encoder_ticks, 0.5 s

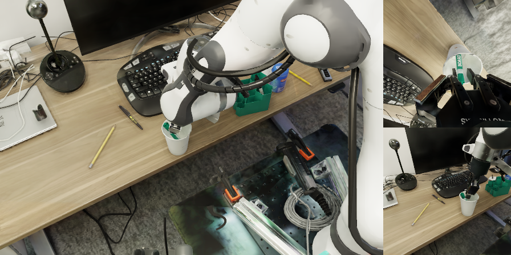R joints 13 25 7 -134 16 170 -47, 524 197 115, 14 17 -97, -77 64 0, 31. Camera -121 463 1048, 53 -26 -80, -46 -89 -1
2196,2337,2129,526,2232,3977,1511,31

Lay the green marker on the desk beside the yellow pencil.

2206,2378,2126,548,2229,3998,1520,31
